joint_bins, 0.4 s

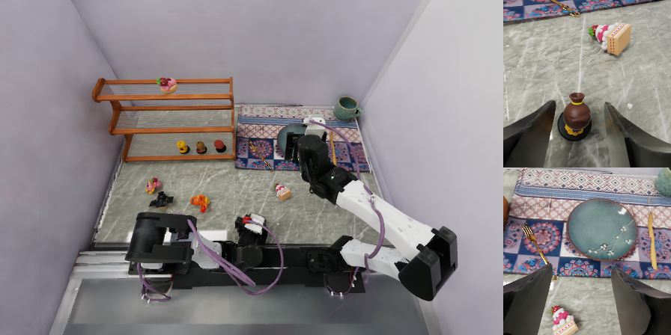R joints 36 66 51 -8 36 11, 333 -176 250, 95 -4 -31, -2 -100 5, 68. L joints -92 107 30 52 -68 -24, 138 -32 67, 92 -37 -15, -37 -93 3, 57. Camera -122 8 859, 52 -2 -86, -2 -100 2

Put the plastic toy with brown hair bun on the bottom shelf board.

128 128 128 128 128 128 195 132 138 129 139 132 131 163
